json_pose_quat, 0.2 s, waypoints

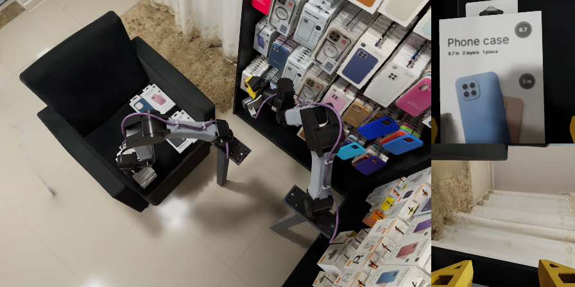R 226 277 375, -1 96 -28, -1 28 96, 44. L -279 493 115, -9 47 -88, 99 -6 -13, 92. Camera -346 -40 1473, 26 22 -94, 65 -76 0
{"right": {"position": [0.226, 0.277, 0.375], "rotation": [0.000, 0.006, -0.801, -0.598], "gripper": 0.044}, "left": {"position": [-0.279, 0.493, 0.115], "rotation": [0.209, -0.716, -0.654, -0.129], "gripper": 0.092}}

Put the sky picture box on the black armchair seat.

{"right": {"rotation": [0.000, 0.007, -0.802, -0.598], "gripper": 0.045}, "left": {"position": [-0.284, 0.498, 0.119], "rotation": [0.222, -0.717, -0.647, -0.130], "gripper": 0.093}}
